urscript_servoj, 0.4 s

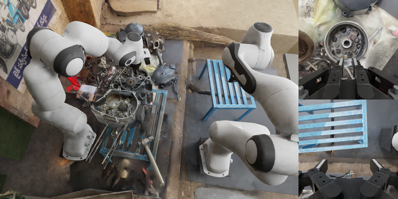R joints 1 -40 0 -153 1 112 45, 333 -391 318, 0 1 -100, -100 -1 0, 85. L joints -18 11 -16 -138 6 147 -17, 405 123 111, -1 2 -100, -92 -39 0, 17. Camera -282 -17 1219, 42 3 -91, 11 -99 2
servoj([0.0169, -0.6971, 0.0069, -2.6662, 0.0126, 1.9626, 0.7897]) # right
rq_move(0) # right
servoj([-0.3058, 0.1846, -0.2862, -2.4130, 0.1104, 2.5678, -0.2984]) # left
rq_move(204) # left

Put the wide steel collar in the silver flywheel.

servoj([-0.3056, 0.2183, -0.2841, -2.4010, 0.1126, 2.6078, -0.2958]) # left
rq_move(255) # left
